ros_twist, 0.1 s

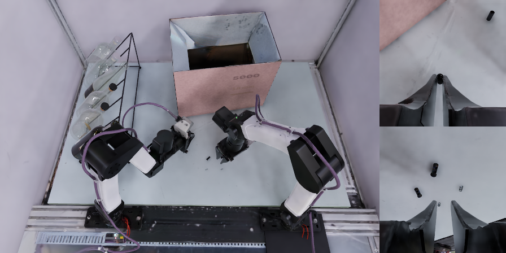R 215 -80 44, 5 6 -100, -81 -59 -8, 19. L 320 36 39, 74 -61 -28, -63 -78 3, 7. Camera -183 9 954, 51 3 -86, 2 -100 -3

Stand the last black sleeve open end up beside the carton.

right_twist: {linear: {x: 0.000, y: 0.000, z: 0.000}, angular: {x: 0.00, y: 0.00, z: 0.00}}
right_gripper: {position: 0.020}
left_twist: {linear: {x: 0.000, y: 0.000, z: 0.000}, angular: {x: 0.00, y: 0.00, z: 0.00}}
left_gripper: {position: 0.000}
